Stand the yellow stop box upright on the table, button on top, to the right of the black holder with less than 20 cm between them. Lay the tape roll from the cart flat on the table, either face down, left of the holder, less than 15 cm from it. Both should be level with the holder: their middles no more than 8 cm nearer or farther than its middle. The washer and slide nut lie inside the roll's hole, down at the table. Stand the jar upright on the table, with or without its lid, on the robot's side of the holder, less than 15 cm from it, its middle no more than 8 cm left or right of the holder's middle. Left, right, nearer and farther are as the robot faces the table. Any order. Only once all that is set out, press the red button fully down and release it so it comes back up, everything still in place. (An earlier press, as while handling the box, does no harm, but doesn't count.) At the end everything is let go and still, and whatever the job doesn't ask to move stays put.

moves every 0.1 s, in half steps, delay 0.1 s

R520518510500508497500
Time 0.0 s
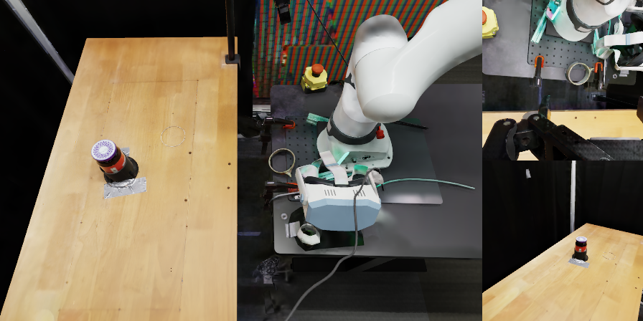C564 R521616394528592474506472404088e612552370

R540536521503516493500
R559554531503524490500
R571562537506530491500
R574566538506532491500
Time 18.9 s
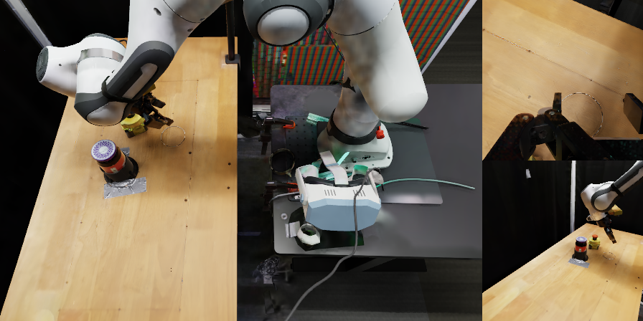C564 R446689381550583524544499410066e513569360

R603498475499526506500
R613500473501530504500
R597498477501524504500
R598498476501524504500
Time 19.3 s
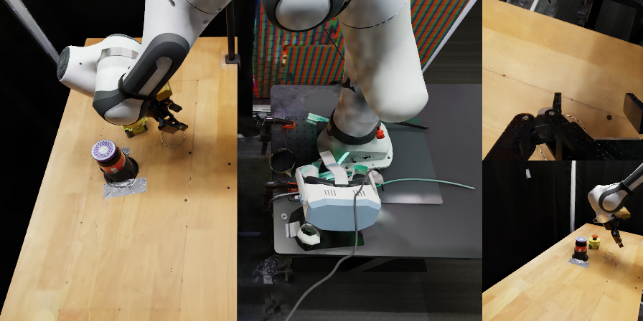C564 R459690377553583518532500405066e520563361

R602500474501526504500
R612500471501528504500
R594498477501524504500
R598498476499524506500
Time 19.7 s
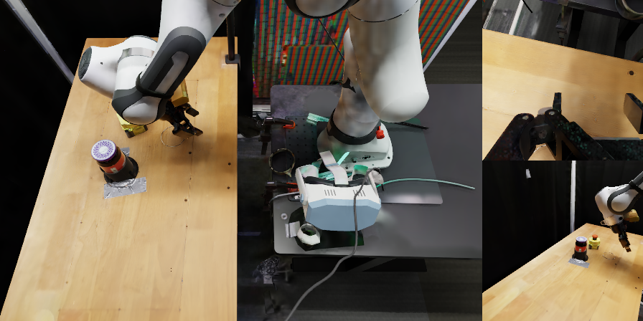C564 R471691374555583512521500402066e525558362

R602500474499526506500
R611504472501530504500
R595502478501524504500
R598504479501524504479
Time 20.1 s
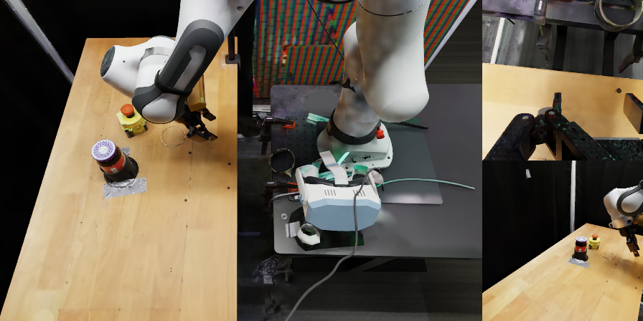C564 R482693370556583505509500400066e531554363

R601508476501526504479
R610512475501528504482
R594508479501522504492
R596512483501514504500
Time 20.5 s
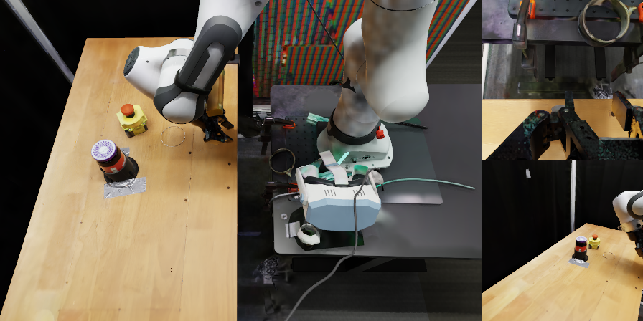C564 R494695368557582499498500400044e537551364

R599514483501510504500
R603520482501506504500
R592516483501506504500
R584516486499504506500
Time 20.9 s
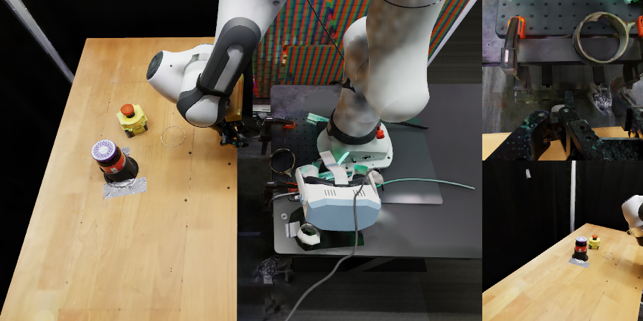C564 R504698366557582498496500400044e540550365

R573514489499504506500
R566512489499504506500
R559510490
R552508490
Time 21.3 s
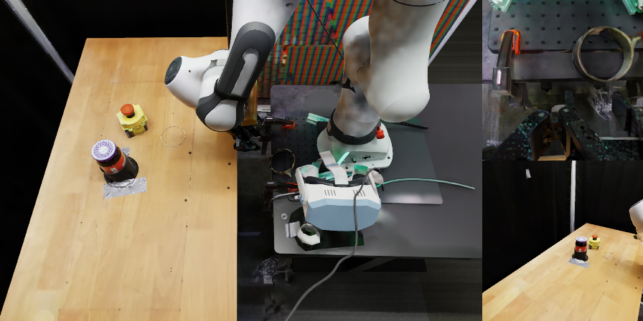C564 R513702366556583497495500400045e543548365

R547504491
R542504490
R540502491
R537502490
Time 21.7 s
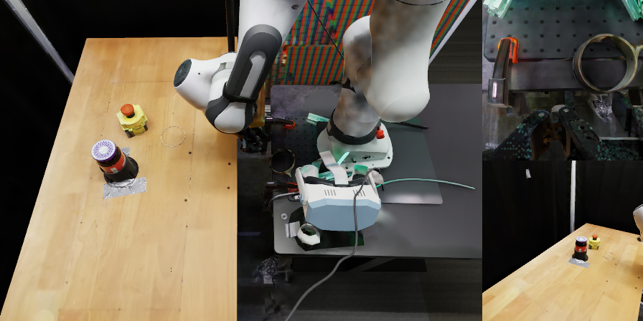C564 R516703365556583497495500400044e544548365

R537502490
R535500490
R529498489
R525496490
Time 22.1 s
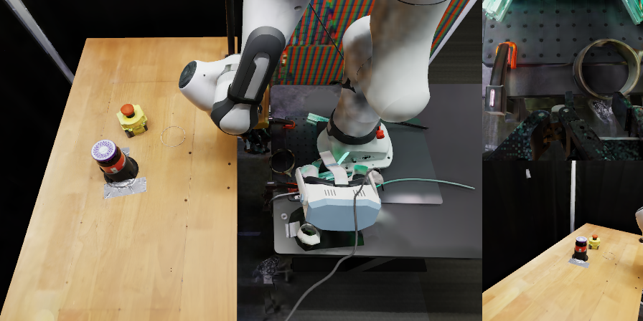C564 R519704365556583497495500400045e544548365

R520494490
R519494492
R519494492
R517494493
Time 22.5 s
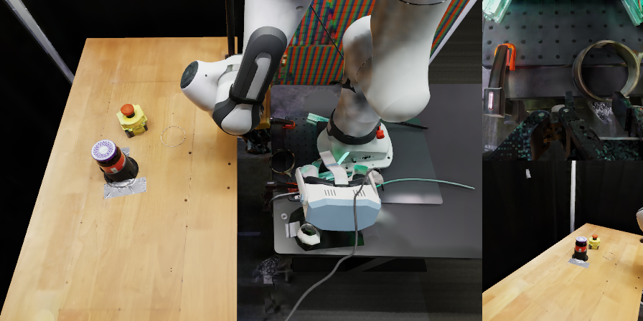C564 R520704365556583497495500400045e545548365

R514496495
R508496497
hold
hold
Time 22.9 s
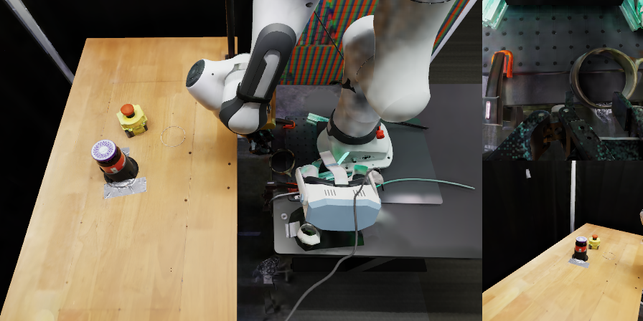C564 R522703364554584496494500400045e548547366

R498502501
R498504501
R498504501
R498504501
R498504501
R498504501
R498504501
R498504501
R498504501
R498504501
R497502502
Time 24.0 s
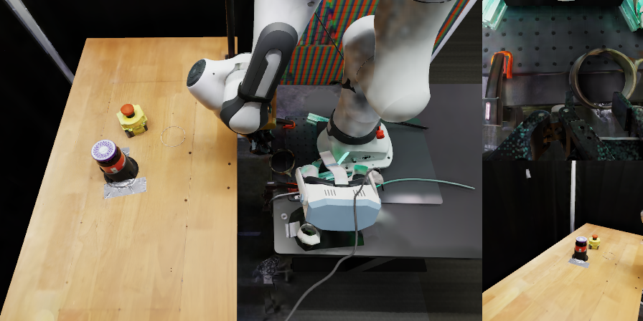C564 R522704364554584496494500400045e548547366

R496502501
R496500501
R496500501
hold
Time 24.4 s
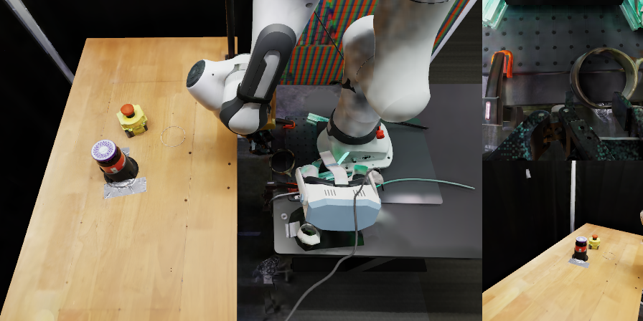C564 R522704364554584497494500400045e548547366

hold
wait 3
R519510506506500501500
R537522513510500503500
R537524513510500503500
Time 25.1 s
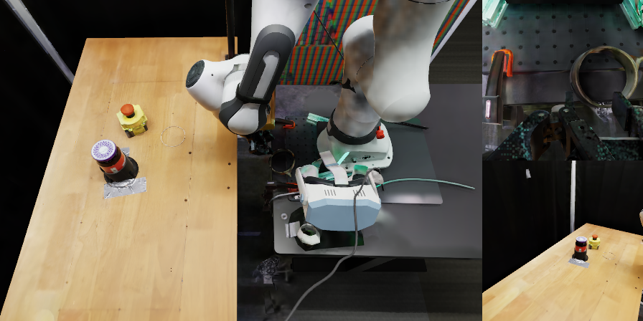C564 R522704364554584497493500400045e547547366

R543530516510498503500
R541530515510496503500
R536530516508496504500
R528524512507496503500
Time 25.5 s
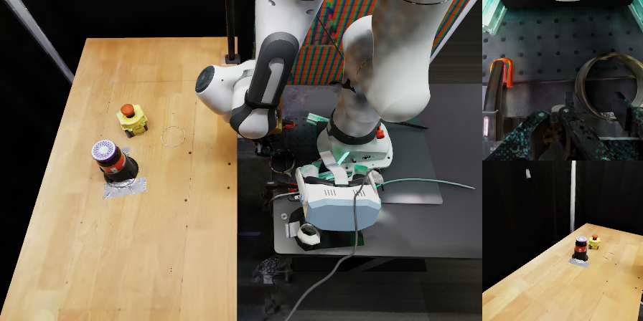C564 R527709365554584499493503400045e545548365

R524522510507498503500
R520520508
R520520508
R519518506
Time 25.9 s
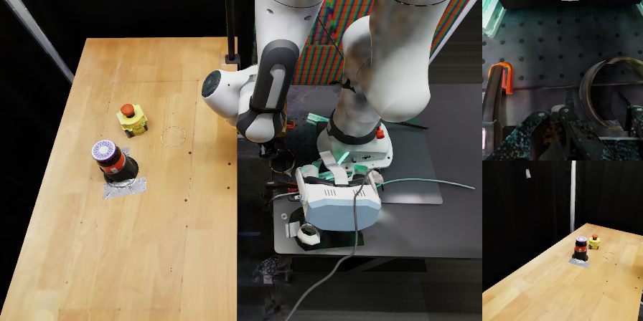C564 R529712366553585500493505400045e543548365

R519518506
R518518504
R517514503
R514510502
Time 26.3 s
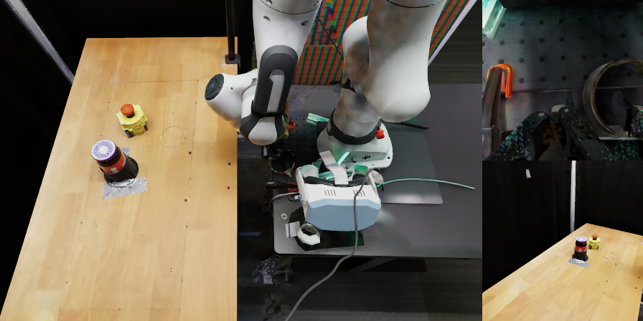C564 R531714367553585501493506400045e541550364

R511506502
R510502500500498503460
R510502500500498503460
R510500500500498503460
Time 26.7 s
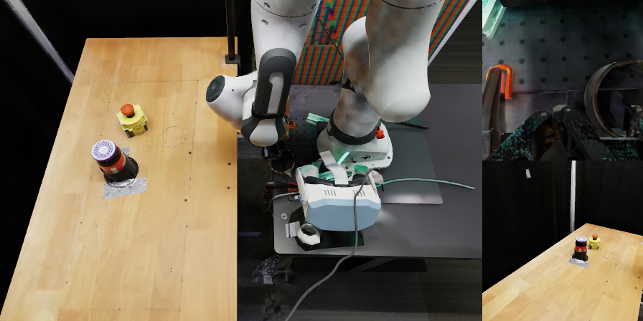C564 R531715367553585502493506400032e540550364

R507500500500498500468
R504498499500500500477
R500498500500500500486
R500498500500500500495
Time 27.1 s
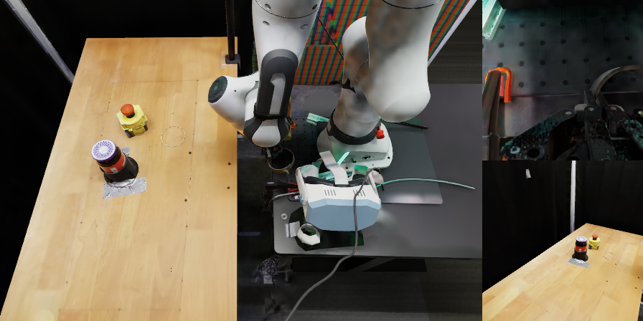C564 R532715367553585502494506400005e540550364

R500498500500500500495
R491470501498500501495
R481440501
R462404498
R442374495
